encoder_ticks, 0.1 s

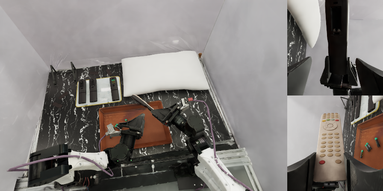R joints 17 39 18 20 -24 75, 237 -123 229, 74 67 -4, 15 -22 -96, 48. L joints -79 93 34 64 -64 -86, 212 -53 216, 97 -26 5, -4 3 100, 82. Camera -83 -50 917, 52 -3 -85, -8 -100 -1
2241,2495,2251,2271,1770,2897,48,1154,3103,2440,2775,1326,1068,82

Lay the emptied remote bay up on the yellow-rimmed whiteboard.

2234,2506,2219,2322,1751,3085,6,1201,3111,2492,2731,1343,1086,82
